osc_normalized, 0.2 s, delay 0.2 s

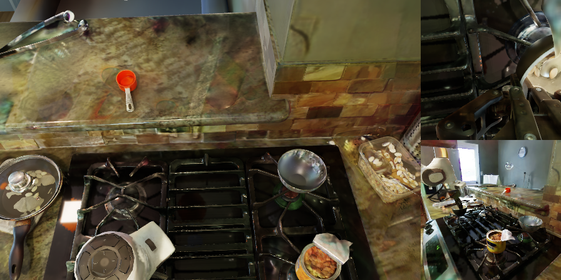R 383 154 114, 25 9 -96, 9 99 12, 7. Camera 150 -3 873, 61 -1 -79, -3 -100 -1

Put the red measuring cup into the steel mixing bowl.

[0.006, 0.001, 0.000, 0.005, -0.006, -0.001, 0.14]
